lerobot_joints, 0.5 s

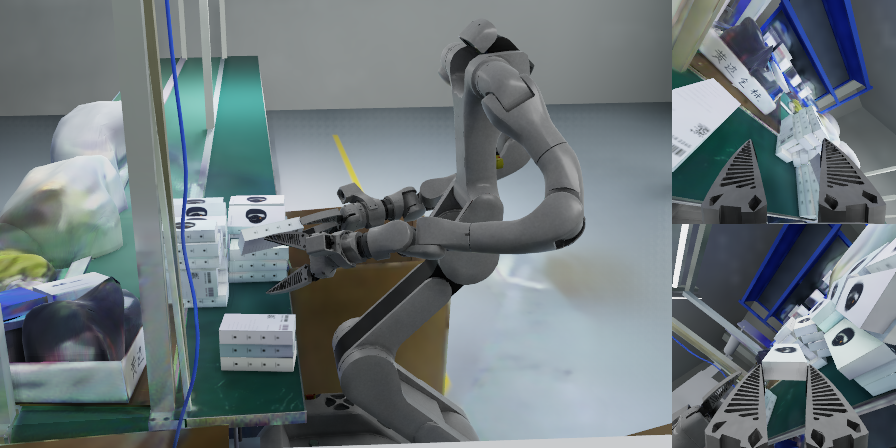R joints -131 -4 -6 -119 44 0 20, 425 -86 177, 93 36 -6, 19 -63 -75, 76. L joints 117 46 2 -124 -94 7 9, 515 161 181, 85 -42 -33, 1 -60 80, 119. Camera 540 1843 896, -10 -93 -34, -99 11 0
{"right_j1.pos": -131.2, "right_j2.pos": -4.0, "right_j3.pos": -5.7, "right_j4.pos": -118.6, "right_j5.pos": 44.5, "right_j6.pos": 0.0, "right_j7.pos": 20.2, "right_grip.pos": 63, "left_j1.pos": 116.7, "left_j2.pos": 46.0, "left_j3.pos": 2.2, "left_j4.pos": -124.1, "left_j5.pos": -94.1, "left_j6.pos": 6.8, "left_j7.pos": 9.5, "left_grip.pos": 99}

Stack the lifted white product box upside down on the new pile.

{"right_j1.pos": -128.5, "right_j2.pos": -2.5, "right_j3.pos": -2.9, "right_j4.pos": -117.2, "right_j5.pos": 62.8, "right_j6.pos": -13.9, "right_j7.pos": 24.6, "right_grip.pos": 29, "left_j1.pos": 119.7, "left_j2.pos": 30.2, "left_j3.pos": 13.3, "left_j4.pos": -121.1, "left_j5.pos": -92.3, "left_j6.pos": -3.2, "left_j7.pos": -4.8, "left_grip.pos": 100}
